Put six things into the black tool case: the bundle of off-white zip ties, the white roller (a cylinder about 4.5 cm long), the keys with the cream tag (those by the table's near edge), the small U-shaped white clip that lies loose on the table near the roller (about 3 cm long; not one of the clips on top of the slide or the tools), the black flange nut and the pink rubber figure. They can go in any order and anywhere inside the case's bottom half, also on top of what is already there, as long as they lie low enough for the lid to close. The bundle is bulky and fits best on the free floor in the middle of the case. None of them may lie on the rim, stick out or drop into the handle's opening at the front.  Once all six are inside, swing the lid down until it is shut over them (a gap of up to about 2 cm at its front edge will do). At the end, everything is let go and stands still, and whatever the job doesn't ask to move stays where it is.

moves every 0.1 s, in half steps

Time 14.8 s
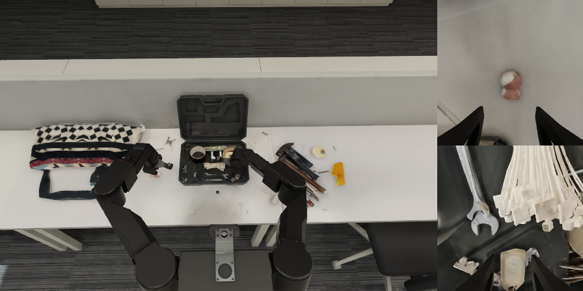C557 R525825419493600506524496597036e582752367 L423815415498599511479510403051e402731351

R502492508
R501494506
R502498504
hold
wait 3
R501484498 L503516499
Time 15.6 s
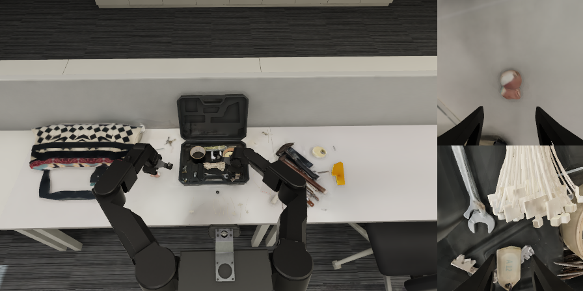C557 R525824420493599507525495597036e582751367 L422815415497599511479510403051e402731350

R501468498 L504530500
R498444499501494503500 L506548499
R501430498501488503500 L501564494
R515414495502476501500 L508556495
R519406488503466499500 L508542498
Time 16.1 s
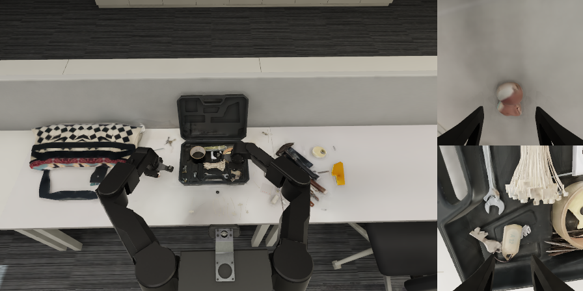C557 R526811418494600505512496599036e587744368 L423823415499599511481511403051e404736352

R540416473503464499500 L503530502
R558434458501462498500e566436484 L503530499
R582468442499458497500e581448472 L504528498
R594486435502456492500 L504526498
R591500429500458496505 L506522499
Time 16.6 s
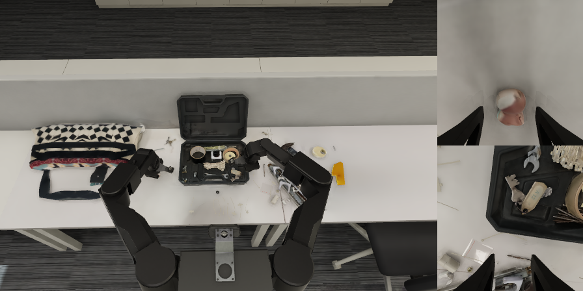C557 R543799408495600504475495597037e602733363 L422827416498599512481511402051e406737353

R586504424498456496505 L504524498
R584510425498456496500 L507524497
R581516425498456499500 L506524499
R577530425497458501500 L507518497
R573536427497460501500e562552437 L507514497
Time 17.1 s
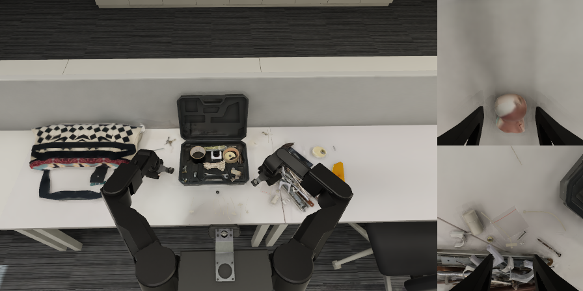C557 R565803392500600502439498580040e619736351 L422829416498599512481511402051e407738353

R558544437497464501500e549516450 L507512497499502502460
R548540445497466501500 L507512497499502502460
R532536452498468499500 L507512497497502501462
R518540452497472501500 L508512495497502501474
R516540458497478498500e508460498 L505512496499502502474
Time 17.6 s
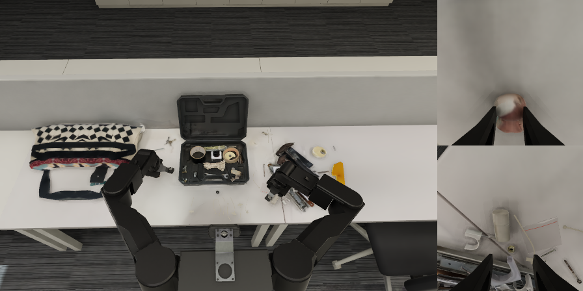C557 R575813384499600501423498564040e626738344 L422829416498599511481511402026e407739353

R519524472498486496500e503458502 L508512495499502502474
R515504491500492496500 L508512495
R506504490 L506512494
R501500491 L508512495
R500498496 L508512495
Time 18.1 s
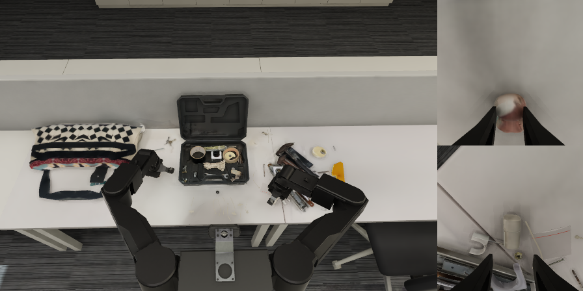C557 R577816381500600500419500559040e626732345 L422829416497599511481511402026e407739354

R500498496 L506512494
R502500497 L506512494
R504500498 L506512494
L506512494
L505512496
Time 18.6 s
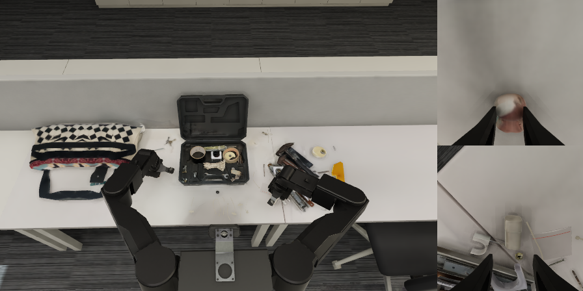C557 R577816381500600500419500558040e626732344 L422829416497599511481511402026e407738353

L505512496
L506514494
R500514500 L506496494
R500528500 L507478493
R499546497 L506440494
R500558493 L506410494500502496477
R502554492e484514514 L520384505505502496500
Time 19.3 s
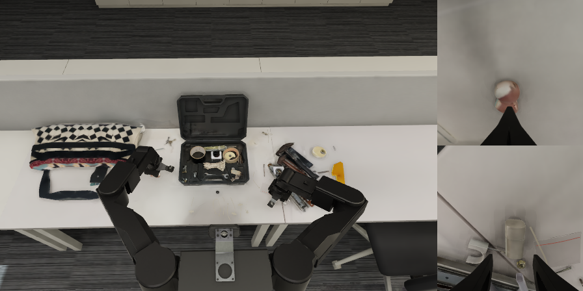C557 R578822381500600502419499558040e626734344 L423819414496600509481508402000e404734352

R495542497e483508516 L541376506507502497500
R497530498 L585406507506506499500
R496520507 L611432507504506498500
R496520502 L631468508503508499500
R494522501 L650486508503510499500
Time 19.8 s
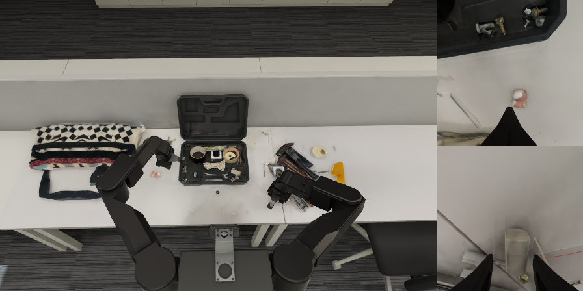C557 R578826381500600501419500559040e625735346 L441802415497599511482510402000e406727354

R494524499 L651500503500510500500
R496524495 L642506502499508502500
R496518495 L619526505500506500500
R495514497 L599548507
R494512499498500499460 L552570506
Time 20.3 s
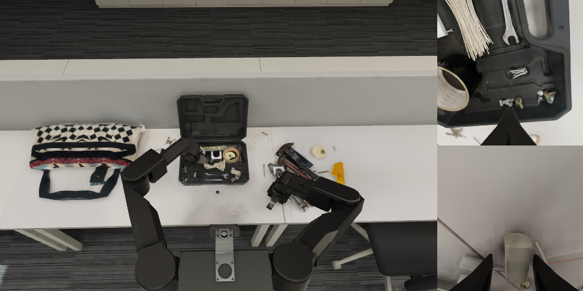C557 R578828381500600501419500558033e624736346 L476808416499599511476511403000e425731364

R494512499498500499460 L522580502499500502500
R495512497497500501474e492498509 L502564504
R495512497497500501479e492498509 L495552504
R498512496498500499479 L500540504
R498510496498500499479 L502536501
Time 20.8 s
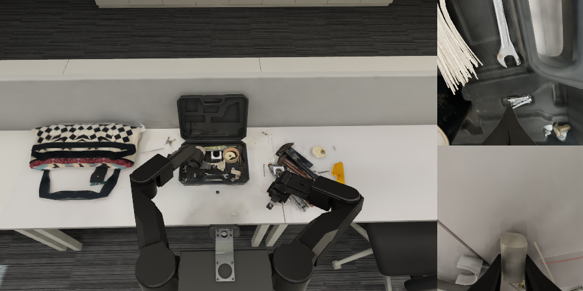C557 R578829381500600501419499558022e624735347 L477821417499599511476510403000e431739365

R498510496 L500522500
R498510496 L500510500
R496512495 L501502503500500500539
R496510495 L501502503500500500539
R498510496 L501500503501500503531
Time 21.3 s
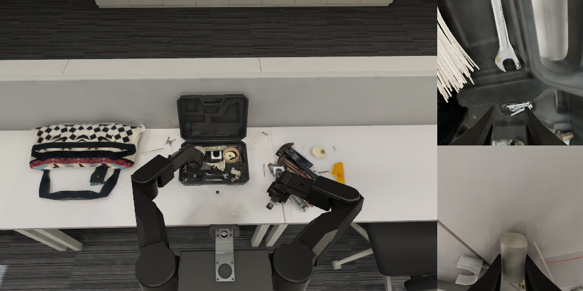C557 R578829381500600501419499558022e624735347 L477823417498599511477510403033e431740366

R498510496 L501500503501502503510
R496510495 Le499508497
R496510495 Le497508498
R498510496
R498510496
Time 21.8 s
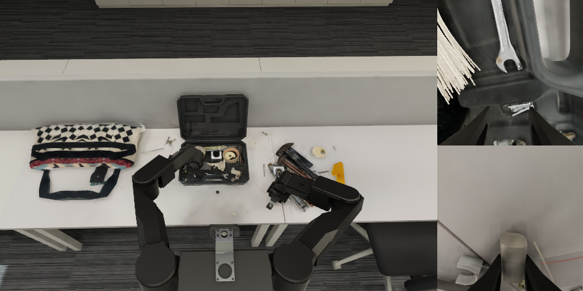C557 R578829381500600501419499558022e624735347 L477823417498599511476510403038e432741366

R498510496
R496510495
R496510495
R498510496
R498510496
R498510496
R496510495
R497510493
R498510496498500499514 L500484500
R498512496498500499510 L499468497
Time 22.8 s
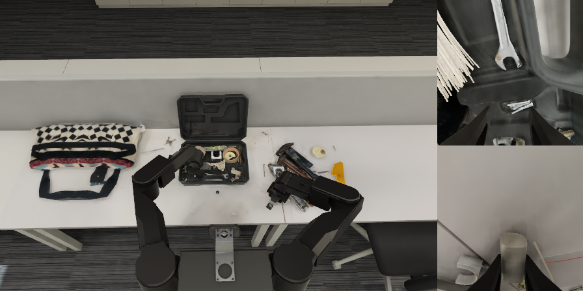C557 R578829381500600502419499558026e624736347 L477823417496599510477509403038e431740365

R498514496498500499509 L505440496
R498514496 L502416501
R498510499 L485398505504500498500
R500510500 L472396499
R499508502 L431420498504500498506
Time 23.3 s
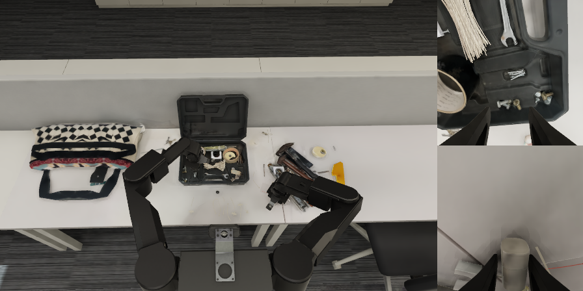C557 R578830381501600501419500558031e623736347 L473804416498600510478509403039e424732363

R498506499 L405444498503500499506
R498504499 L378474496502498501506
R498504499 L368492497e421506454
R498504499497500501469 L371506496501496498505e426518452
R497504501500500500469 L375528494500494496500
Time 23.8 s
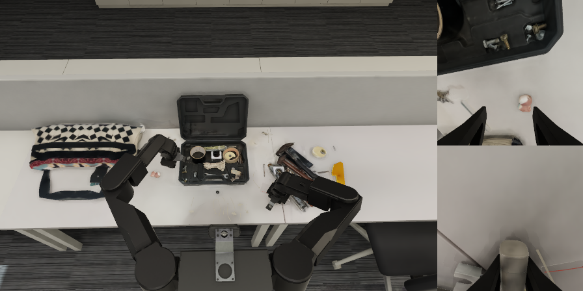C557 R578831381500600500419500558022e623737347 L444801416497599512476511403047e407730354

R499502502500500500478 L389546493498494499500
R498502499500500500478 L404550493499492497500
R500502500500500500478 L430552495
L449550492e493498493
L464538497498498499505e499488502
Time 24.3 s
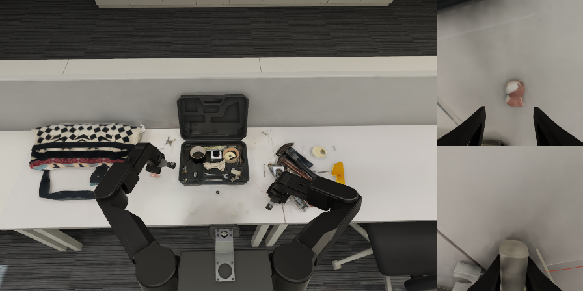C557 R578831381501600501419500558022e623737347 L426814414499599511479510403048e401736349

L463526496499498506505
L479506504
L488500500
L489498498
L489498498
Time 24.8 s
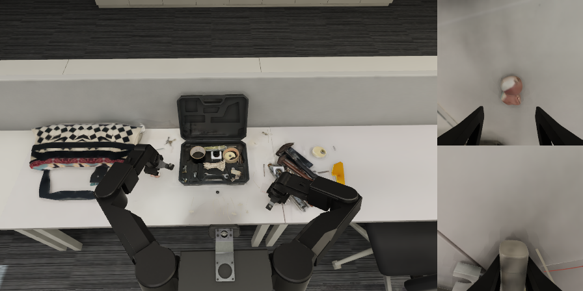C557 R578831381501600501419500558022e623737347 L424816414498599511480510403051e401735350

L489500498
L493500500
hold
hold
hold
R498484499 L501514503
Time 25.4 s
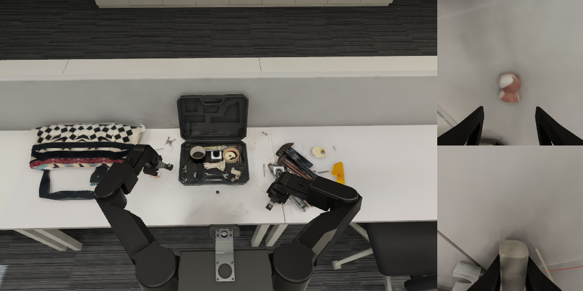C557 R578831381501600501419500558022e623736347 L422817414498599511480511403051e401736349

R498468499 L501530503
R497432501502504501490 L502546501
R495400509505508503490 L507560500
R480372532510512506490 L513552501
R473366540511514505490 L511540502
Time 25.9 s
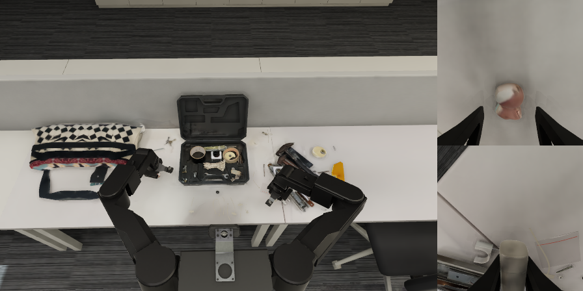C557 R576815380502600497423503564022e623731347 L421826415498599512481511403051e404739351

R441392562513512506490e472444530 L506528501
R420420580511514505490e440440555 L506526501
R406454595508514498490 L509522501
R401480596507516500490 L512518500
R405490594504518500490 L510516499
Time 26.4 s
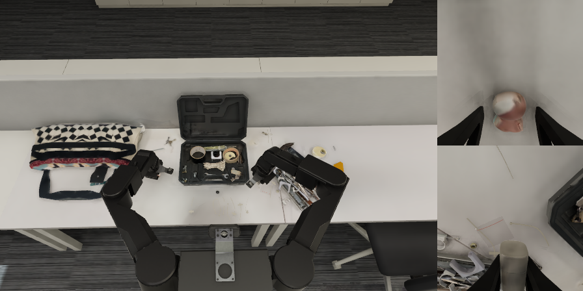C557 R553804397499600502432497573022e607724360 L421830416497599512481511402051e406741352

R404486596506518501490 L509518501
R403484600509520501490e379474552 L509514501
R404488599507520500490e371478545 L510512499
R422508588506518499490 L510512499
R432530576506518501490 L512512500
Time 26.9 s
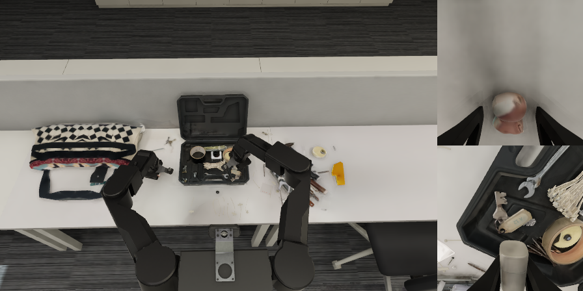C557 R528806417498600507442493581022e578723372 L421830416498599511481511402052e406741352

R468552548504516500490 L512514500497502501460
R488566523500514500490 L510514499497502501460
R503556511500508500490 L513512506502502501461
R508544510 L518508497499502497469
R502532504 L517506492498502496469
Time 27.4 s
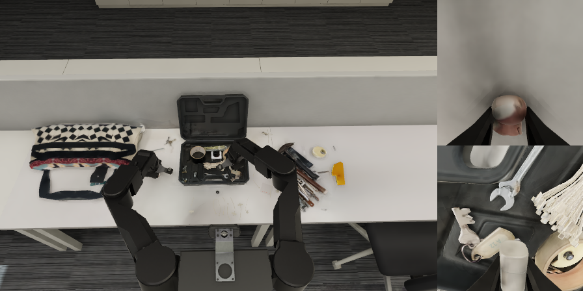C557 R525820422498600509448491585022e568732373 L420831416496599512481511402031e406741353

R501528503 L517508492498502496469
R499514502 L514508492
L511508493
R502494504500502500514 L511508493
R502492504500500500514 L511508493
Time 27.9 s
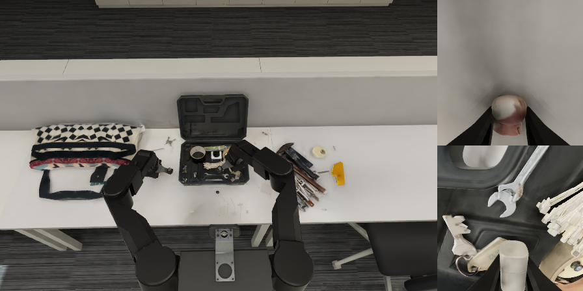C557 R525823422498600508448492585027e566734373 L420831416496599512481511402031e406741353

R501492503500500500513 L514506492
R501492503 L514508492
R499494502 L513508494
R499496502 L511508493
R499496502 L514508492
R499496502 L516506493
R499496502 L514508492
R499496502 L511508493
R499496502 L511508493
R499496502 L511508493
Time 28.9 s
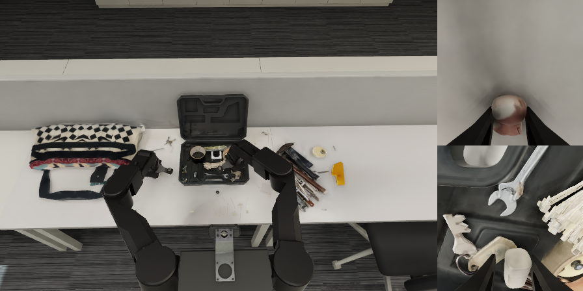C557 R525823422498600508448492585034e566734373 L420831416496599512481511402031e406741353

L514508492
L514506492
L513508494
L511508493
R500484500 L512492491
R499468497 L515476491
R502448501502494501500 L516444493
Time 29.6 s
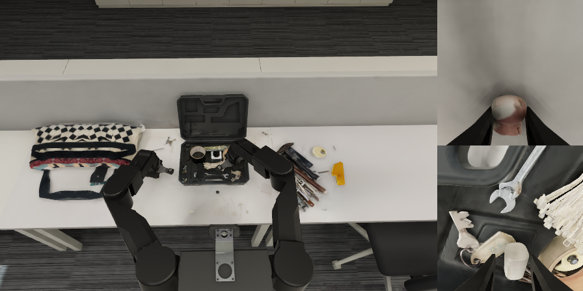C557 R525821422500600508449493586034e566733374 L421830415496599511481510402031e406741352

R498436499501488503500 L508418495500502496490
R519424495500476500500 L514384504505502496490
R531418488501464498500 L528372503505504496490
R549430469501456498500 L562392505503506495490
R570450451500452496500 L586412506503506495490
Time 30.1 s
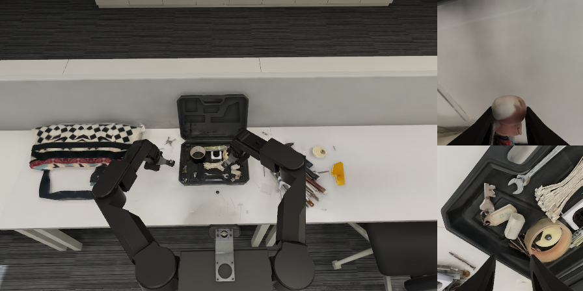C557 R527802421496600508429492570034e573718373 L425808414496599510482509402031e400732349

R587482434496452495495 L608450503501508498490e533466527
R591498429496450495495 L635472505501510498490e552470541
R588508425496450495495 L644486502501512503490
R589508423497450493500 L644494499498510499490
R591506424496452495500 L634504500498510499490
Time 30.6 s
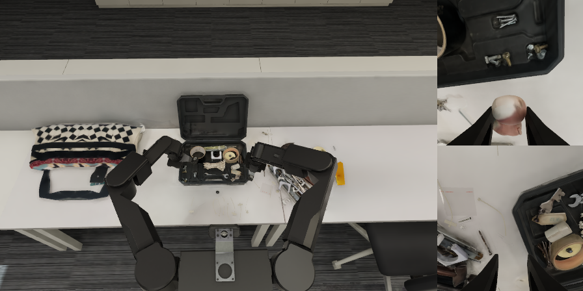C557 R549799406496600506405495529029e594706364 L457802415496599510481510402031e414729358

R589506423496452495500e591486450 L630510502501508498490
R591508424496454495500e596498446 L603534500499508497490
R583514417491456499500 L578558496497506498490
R588518422493454496494 L536574499
R588518430495454497494e585510435 L516566500
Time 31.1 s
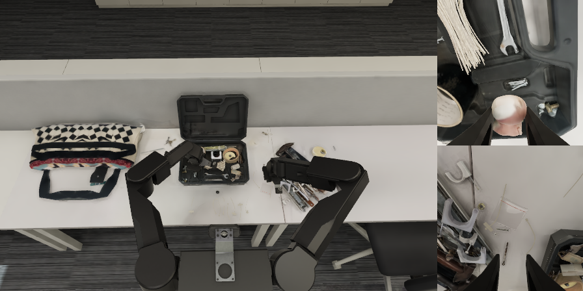C557 R570799393499600505401500484024e613702352 L477813416497599511476510403031e428735365

R586532428495458497495e587532434 L503550502e512540500
R578550426493462500500 L502544501e510536499
R563562431492460498500 L511536497499502494490
R557564441492466498500e548546459 L509526501
R544560452493474500500e541552467 L510510499
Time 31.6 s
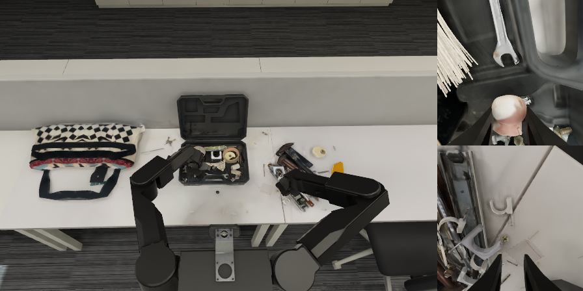C557 R585809380500600502414501449022e628708341 L476823417497599512476511403031e430742365

R539554463494482501500 L507502500
R527534486498486499500 L510498499498500496514
R522528490499492497500e520534482 L510498499498500499514
R518526485e519534484 L511498497499502497513
R509518485 L512498496
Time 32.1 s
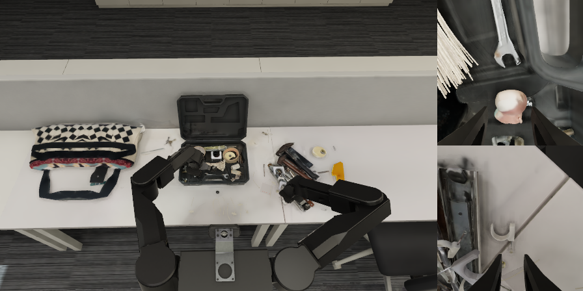C557 R589816377501600501420501440022e632716337 L476823417497599512477510403043e430742365

R508504495 L509498496
R506502499 L504500498
R506502499
R507500500
R506502499
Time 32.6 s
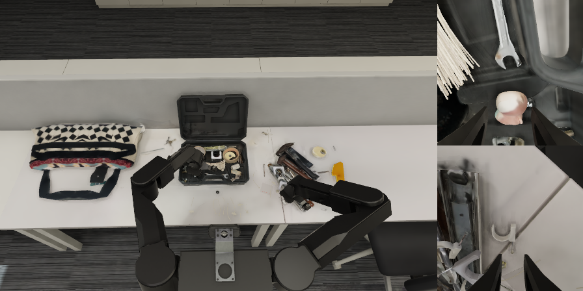C557 R590816377500600501419501441022e632716336 L476823417498599511477511403043e430742365

R504502498
hold
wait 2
R499516497 L500482500
R499530497 L501464498
R499546497 L501446498499492497500
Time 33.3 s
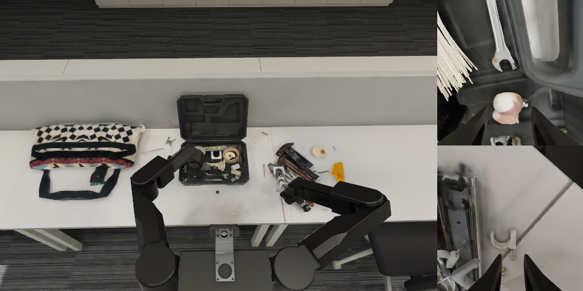C557 R591820376500600501419500442022e633718337 L478821415498600509478509403043e429742365

R498552499e502554504 L497432505502484497500
R494546499e503556499 L490428505506466494500
R489536498 L493428496504454490500
R498520508 L505432480502454489500
R497514512 L519434472502452489500
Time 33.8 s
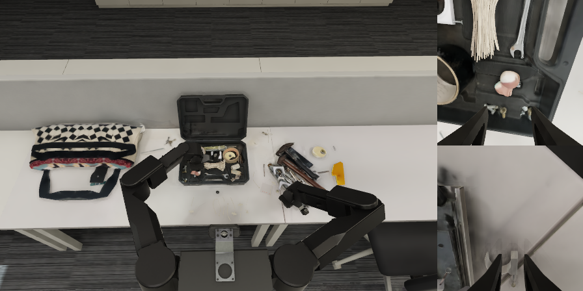C557 R591828375500600501419501442022e633726337 L478807415500600510512510401043e422738362

R493516503e504530493 L536448456503454488500
R492514502e505532491 L545464446503456488500e477490491
R490514501 L551490433500456488500e489496495
R500510504 L544500436501456494500
R497506505 L548508438500456488500
